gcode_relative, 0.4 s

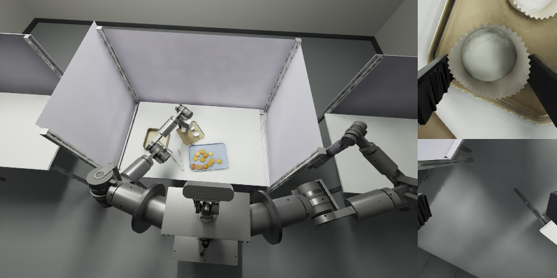R 291 -608 371, 1 0 -100, 64 -77 1, 96. L 634 249 53, 0 0 -100, -41 -91 0, 59. Camera -146 -4 1428, 46 2 -89, 7 -100 1

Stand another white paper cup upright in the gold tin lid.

T2 G91 G1 X0.0 Y-1.0 Z-18.7 A-0.1 B0.0 C0.1 S73.6
